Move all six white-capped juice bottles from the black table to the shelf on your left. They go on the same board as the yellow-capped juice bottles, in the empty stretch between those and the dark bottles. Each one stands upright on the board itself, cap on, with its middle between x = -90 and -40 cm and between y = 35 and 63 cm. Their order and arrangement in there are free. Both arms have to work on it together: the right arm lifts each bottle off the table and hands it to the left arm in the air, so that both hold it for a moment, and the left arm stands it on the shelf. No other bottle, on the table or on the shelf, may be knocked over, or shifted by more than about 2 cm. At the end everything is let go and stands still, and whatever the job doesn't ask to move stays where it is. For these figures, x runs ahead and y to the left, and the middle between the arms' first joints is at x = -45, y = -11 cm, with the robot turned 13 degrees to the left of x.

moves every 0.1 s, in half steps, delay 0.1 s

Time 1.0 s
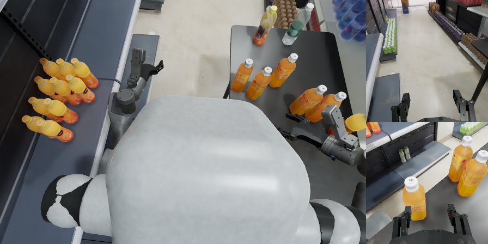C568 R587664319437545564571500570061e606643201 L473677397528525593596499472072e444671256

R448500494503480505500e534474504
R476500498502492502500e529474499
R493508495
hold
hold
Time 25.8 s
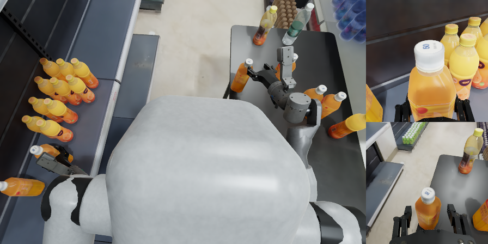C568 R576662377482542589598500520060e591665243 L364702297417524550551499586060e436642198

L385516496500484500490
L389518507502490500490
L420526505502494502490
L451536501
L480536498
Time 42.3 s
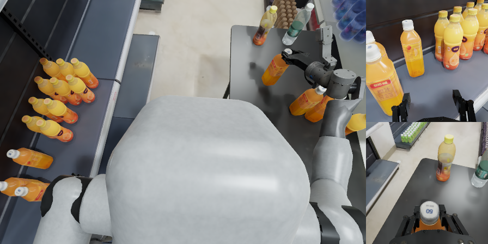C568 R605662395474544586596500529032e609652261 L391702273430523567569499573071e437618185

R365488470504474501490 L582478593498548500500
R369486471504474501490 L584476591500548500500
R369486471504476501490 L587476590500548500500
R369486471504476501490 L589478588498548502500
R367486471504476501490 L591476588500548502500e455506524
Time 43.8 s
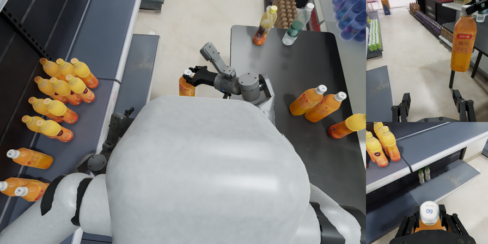C568 R503663369426544551557501582032e587661267 L466684340545524586588500453071e400630218

R413484486504484501490 L559482554502528500500
R439484490504488501490 L539486540502518500500
R471484501504494503490 L519498520498508500500
R491484504 L504500509
R499484506
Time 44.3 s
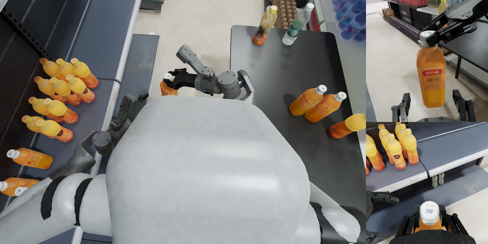C568 R487663364421544543548502588032e581661272 L478680350560523576578501438071e397637233

R499484506
R499484506 L498504500
R499484506 L498504500
R499488504
R498492502
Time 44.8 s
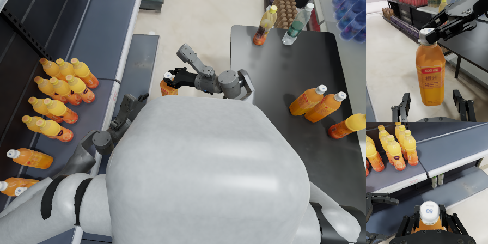C568 R487662365421543543548501588032e581661273 L478681350560523576578501438071e397637233

R498494502
R500496502
hold
hold
hold
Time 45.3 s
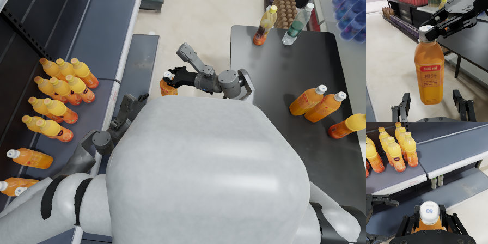C568 R487661365420542543548501588032e581660273 L478681350560523576578501438071e397638234

L513506515
L525512529
L538510548
L546512560504498501500
L546504558
L541498551
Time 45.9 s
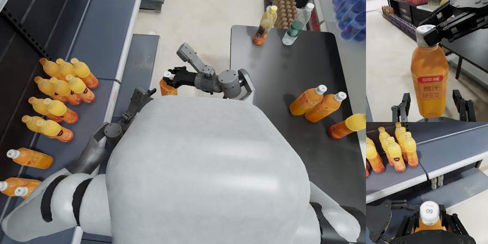C568 R486661365420542543548501588032e581660273 L486685359560524576579500438071e402647241

L531494542
L524494537
L514496521502498500460
L505496507502500500460
L502498500500500500460
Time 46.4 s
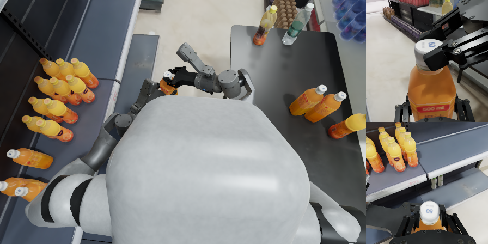C568 R487661365420542543548501588032e581660273 L492684367560523577579500439061e408654248

L502498500500500500460
L500498500500500500460
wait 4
R500498500500500500530
R500500498500500500530
R500502498500502498525
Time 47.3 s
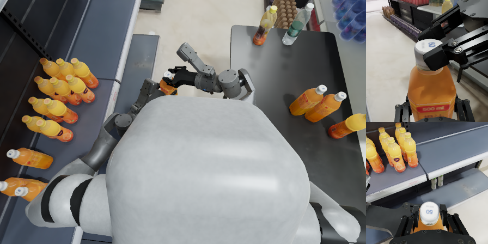C568 R486660365420542543548500588045e581660273 L492685367559524577579500439061e408654248

R500510498498502498507 L501494504
R499510496 L502494502
R500508498 L502494502
R500506498
R520494490
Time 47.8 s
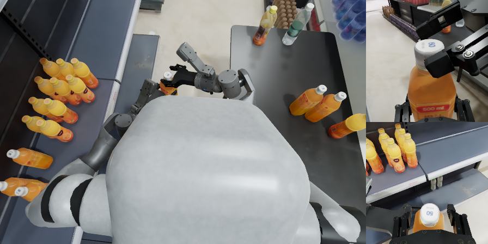C568 R486660365421542544548500587060e581661272 L492685367560524577579500439061e408654248

R538482481
R572474473500504500500 L480502488502492500490
R594472465500506500500 L458506476500484500490
R613484471502512500500 L427516456498472502490
R623492476502518500500 L405516441500464502490
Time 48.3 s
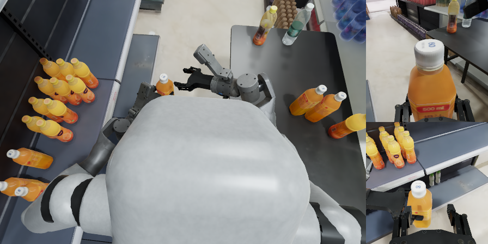C568 R502655359422542546551500586060e591661265 L486685364552523582584500446061e408652242

R628502477500520500500 L397522430500462502490
R628506479500520500500 L391522429498460502490
R628510481500522498500 L390522426498458502490
R626510481498522498500 L390522426498458502490
R626508481498522500500 L390524426498458500490
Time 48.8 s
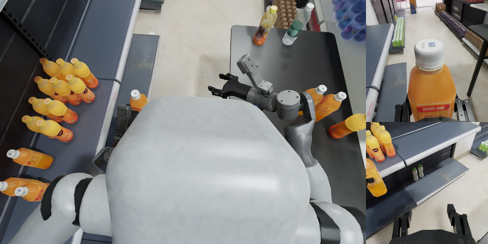C568 R535656354432542560566500575060e603659244 L457689348518523596598501481061e408642219

R628506481500522500500 L389522428498458502490e541468422
R628508479500522500500 L389522428498456502490e548472430
R628510479500522500500 L387520428498454502490
R630510482500522498500 L389522428498456502490
R630510482498522498500 L387522428498456502490
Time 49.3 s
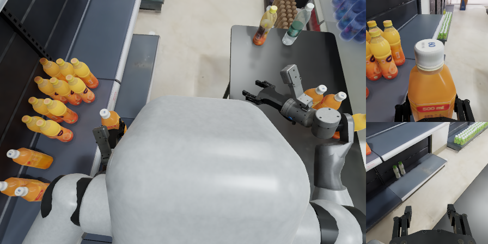C568 R567657350444542572579500561060e607655226 L428693330479523595598500522061e418635202

R630508482498522500500e493492462 L387520428498454502490
R630508482500522500500e491494470 L386522425498452502490
R630508482500522500500 L388522426498452502490
R630508480500522500500 L387522428498452502490e552514485
R630506482500522500500 L387520430500452502490e549520491
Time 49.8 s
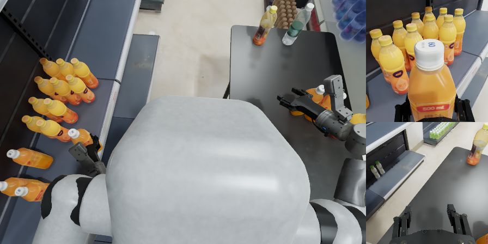C568 R600659345459542581589500545060e606653217 L398698311441524577579500561061e428634195

R630506482500522500500 L385518429500452502490
R630506482500522500500 L388518434500456500490
R630506480500522500500 L391518439500458500490
R628504481500522500500 L395520452500466500490
R628504481500522500500 L399526463502476500490
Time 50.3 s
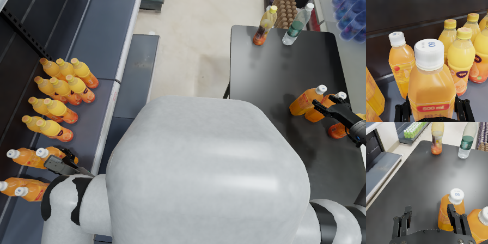C568 R633661340475542587596501527060e609650216 L370703294415524547548499588061e436641196

R619500484500520498500 L431532479502488502490
R609500486500518498500 L461536491500494502490
R581498491500514500500 L484532497
R558498493502510500500 L492520499
R529496497 L498510500
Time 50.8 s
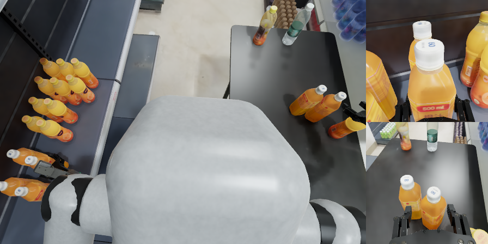C568 R659663337489543590599500512060e613647218 L358711290411524539540497592061e435646201

R508496500 L498504500
R502494502
R502496502
R500496502
R500496500
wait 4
R496516522 L500502500500500500514
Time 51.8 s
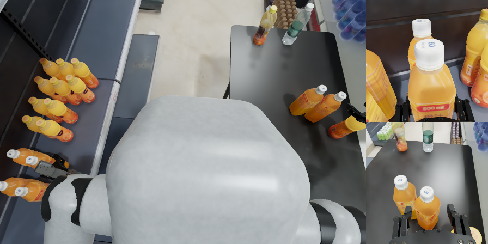C568 R662662336490542590599500511060e614647220 L358712290411524539540497592061e434646202

R492534541 L500500500500500500512
R490544555 L500500500500500500510
R490546561
R492536555 L522496490
R495528546 L545490480
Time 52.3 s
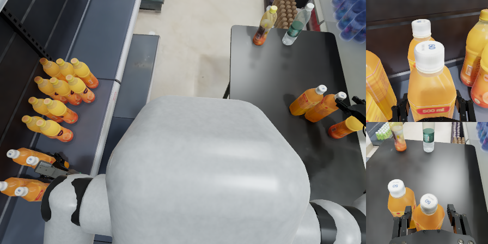C568 R660671348490542590599500511060e614649226 L358711290411523540540498592071e435646201

R499514526500500500460 L573486467
R500504508498500500460 L589480460
R502502500498500500460 L576486465e516466470
R500502500500500500469 L556492474e495472481
R500502500500500500469 L530496491
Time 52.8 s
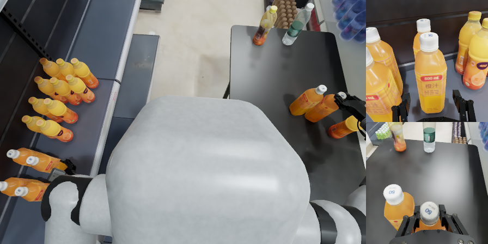C568 R659673352490542590599500511031e615650230 L375707282411523539540498592071e441640194

R502502500500500500469 L511500498
hold
hold
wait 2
R500476498 L511500506500506500500
R498450498 L522498512500514500500
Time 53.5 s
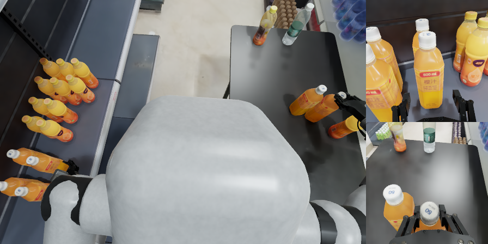C568 R659673352490543590599500511031e615649230 L377706282411523540541498591071e440638193

R488426467502494498490 L536492523500524500500
R477416437504488499490 L545488529498530500500e461466491
R468454400502484498490 L555488533498536500500e455462491
R459482382501480496490 L560488538498540500500
R428496397500476498490 L560488536498540500500
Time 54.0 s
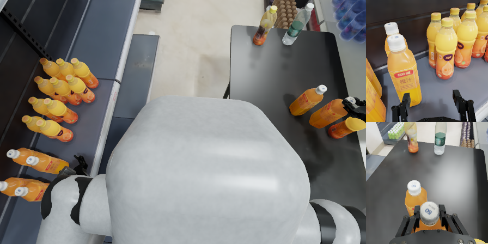C568 R653661337481543588598501521031e614646219 L388704290425523561563498578071e433631191

R401492422502474498490 L560486536500540502500
R377490462502472500490e477480441 L562486536500540502500
R369492492500474500490e490474453 L562488536500540500500
R361496514500472498490 L562486538500540500500
R361496527502474498490 L562486538498540502500
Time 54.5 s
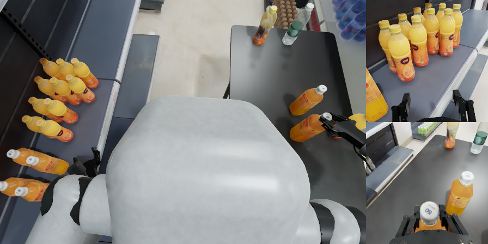C568 R625661324461543582591501543031e608643204 L405700300452523584587499550071e423623192

R365492536502476500490 L562484540500540502500
R364490539502478500490e515502519 L561484542500540500500
R366488542502476498490e519504528 L561484544500540500500
R362488539502474500490 L559484544500538500500e461488525
R364488543504476501490 L561484544500538502500e462490529
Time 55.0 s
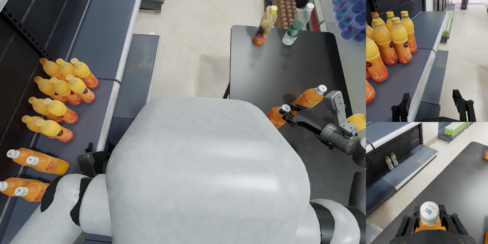C568 R591662333446544572580501560031e610645209 L422696311486523596599500514071e410618199

R364486541504476501490 L559482546500538502500
R364486541504476501490 L560480550500540500500
R364484541504476501490 L559480552500540500500
R364484541504476501490 L561478554502540500500e462504550
R366482544506476501490 L563478557502540500500e468508551
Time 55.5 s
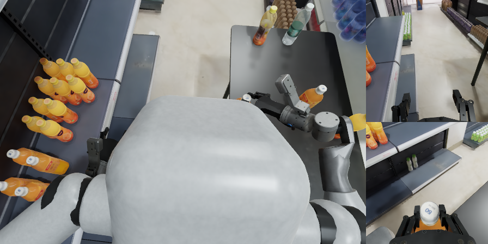C568 R557663343433544559567502574031e613650226 L440692323522524595597500478071e399616211

R367482544506478501490 L560476558502538500500
R366482544504478503490 L560476560502538500500
R364482543504478503490 L559478562502538500500
R366482544504476503490 L561476564502538500500
R366482542504476503490 L561476564502538500500
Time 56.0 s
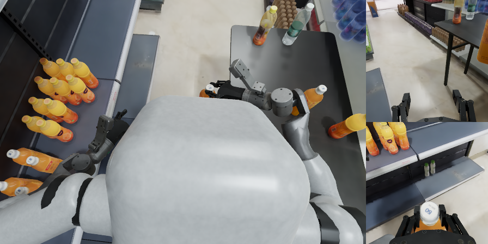C568 R523663353423544545551501586031e606656252 L457687337554523581583500444071e390618228

R366482542504478501490 L561476566502540502500
R373482539504478503490 L552480561502534502500
R381480537504480503490 L544478557504528501500e509546551
R411482528504486503490 L533482543502520498500e512544531
R435482518502488502490 L522484535502512498500
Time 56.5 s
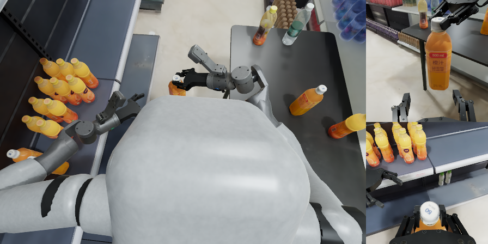C568 R493663363416544531535501594031e590656276 L472682350577524559561500421071e387624246

R468488510502494500490 L509494518
R487484506 L500496508
R495486503
R496486501
R496486501
R496486501
R496488501
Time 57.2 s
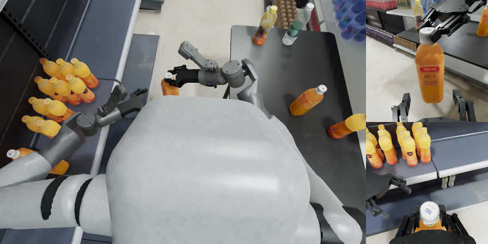C568 R487662364415544528532501595031e586655281 L474681353579523557558501418071e389628249

R498492500
R500494500
hold
hold
hold
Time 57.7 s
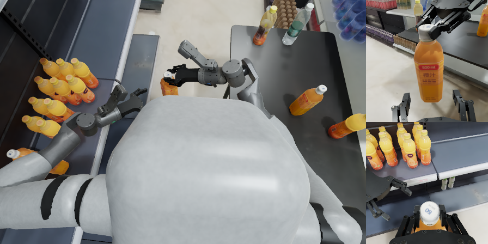C568 R486661364414543528532500595031e586654281 L474681353579523557558501419071e389629250

L518506512
L534510525500502500500
L552510536
L562510546502504498500
L561504544
L551498540
